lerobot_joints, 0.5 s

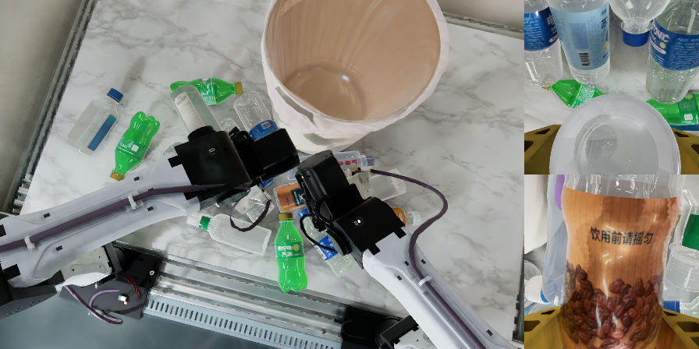R joints 46 89 58 -39 3 96, 245 -71 76, 28 21 -94, -74 -58 -35, 53. L joints -49 97 85 -77 -26 76, 256 118 157, 33 27 -90, -79 60 -12, 58. Camera 143 8 759, 16 4 -99, 24 -97 0
{"right_j1.pos": 45.9, "right_j2.pos": 88.5, "right_j3.pos": 57.7, "right_j4.pos": -38.7, "right_j5.pos": 3.1, "right_j6.pos": 95.7, "right_grip.pos": 58, "left_j1.pos": -48.5, "left_j2.pos": 97.2, "left_j3.pos": 85.3, "left_j4.pos": -77.4, "left_j5.pos": -26.2, "left_j6.pos": 76.1, "left_grip.pos": 63}

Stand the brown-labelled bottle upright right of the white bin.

{"right_j1.pos": 45.4, "right_j2.pos": 86.9, "right_j3.pos": 57.5, "right_j4.pos": -39.2, "right_j5.pos": 2.9, "right_j6.pos": 94.3, "right_grip.pos": 50, "left_j1.pos": -48.8, "left_j2.pos": 96.9, "left_j3.pos": 85.8, "left_j4.pos": -77.6, "left_j5.pos": -26.6, "left_j6.pos": 75.8, "left_grip.pos": 52}
